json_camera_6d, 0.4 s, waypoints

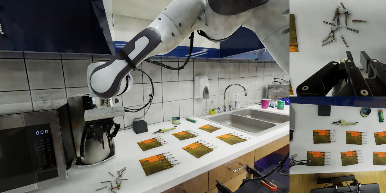R -168 210 510, 5 99 13, -93 10 -36, 20. Camera 424, -5 -99 -13
{"arm": {"position": [-0.168, 0.210, 0.510], "rotation": [0.373, 0.101, -0.922, -0.926, 0.097, -0.364], "gripper": 0.020}}

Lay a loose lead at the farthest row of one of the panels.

{"arm": {"position": [-0.178, 0.243, 0.495], "rotation": [0.714, 0.052, -0.698, -0.698, 0.130, -0.705], "gripper": 0.020}}
